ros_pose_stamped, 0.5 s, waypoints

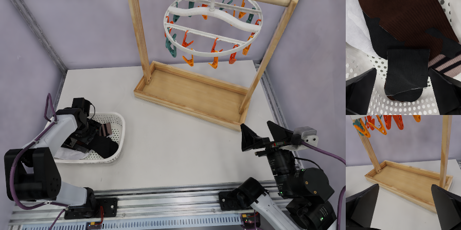R 152 -285 351, 98 13 18, 16 -97 -17, 86. L 270 330 58, 15 31 -94, 92 -38 2, 85. Camera -126 -29 888, 52 -1 -85, -5 -100 -2
right_pose: {position: {x: 0.1524, y: -0.2845, z: 0.3506}, orientation: {x: -0.642, y: 0.012, z: -0.758, w: 0.118}}
right_gripper: {position: 0.0858}
left_pose: {position: {x: 0.2699, y: 0.3302, z: 0.0581}, orientation: {x: -0.818, y: -0.548, z: -0.149, w: 0.089}}
left_gripper: {position: 0.0851}

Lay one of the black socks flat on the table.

right_pose: {position: {x: 0.1524, y: -0.2845, z: 0.3507}, orientation: {x: -0.641, y: 0.012, z: -0.758, w: 0.119}}
left_pose: {position: {x: 0.2788, y: 0.3319, z: 0.0353}, orientation: {x: -0.808, y: -0.556, z: -0.188, w: 0.059}}
left_gripper: {position: 0.0858}
